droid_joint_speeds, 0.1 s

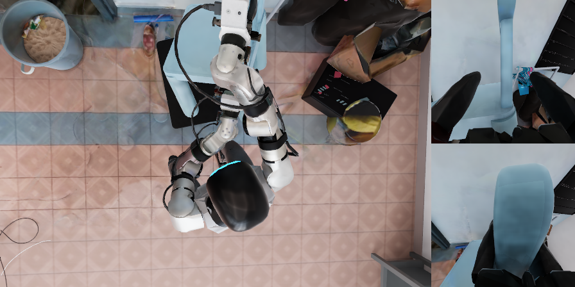R joints -137 -27 27 70 61 67 -68, 414 -186 1192, 74 -63 -24, -58 -78 25, 29. L joints -51 -13 -44 -11 -30 28 39, 297 -160 995, 81 -58 11, -59 -78 23, 82. Camera 214 33 1801, -8 -6 -99, -41 -91 9

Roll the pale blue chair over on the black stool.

[0.00, 0.00, 0.00, 0.00, 0.00, 0.00, 0.00, 0.78, -0.47, -0.24, 0.33, 0.72, 0.00, -0.14, -0.20, 0.01]
